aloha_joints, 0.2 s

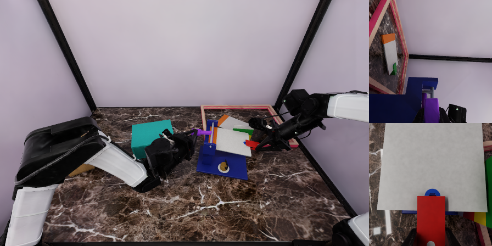R joints 11 90 64 -51 -35 -69, 305 -267 137, 12 60 -79, 98 -19 1, 28. L joints -58 125 57 71 -21 -93, 346 -34 158, 80 -59 5, 2 11 99, 14. Camera -89 1 581, 76 1 -65, 0 -100 -1
[-1.016, 2.179, 1.002, 1.239, -0.371, -1.630, 0.15, 0.186, 1.574, 1.122, -0.885, -0.610, -1.196, 0.30]

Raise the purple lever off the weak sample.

[-1.016, 2.179, 1.002, 1.239, -0.371, -1.630, 0.06, 0.182, 1.596, 1.135, -0.872, -0.648, -1.212, 0.00]
